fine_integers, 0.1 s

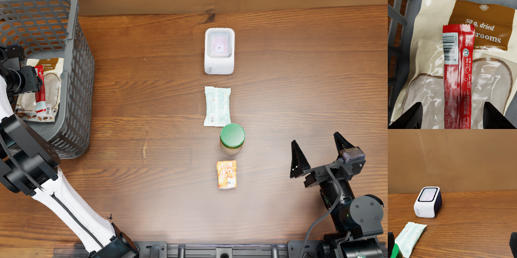R 241 -202 203, 97 22 -3, 22 -96 -16, 101. L 461 545 104, 40 8 -91, 20 -98 0, 49. Camera 24 34 915, 34 5 -94, 0 -100 -5
24096,-20189,20298,-20853,-722,-19805,10123,46100,54478,10370,-30183,-2973,-6463,4865

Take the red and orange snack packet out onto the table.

24095,-20187,20315,-20837,-723,-19819,10122,46121,53884,8296,-30366,-2885,-6191,4790
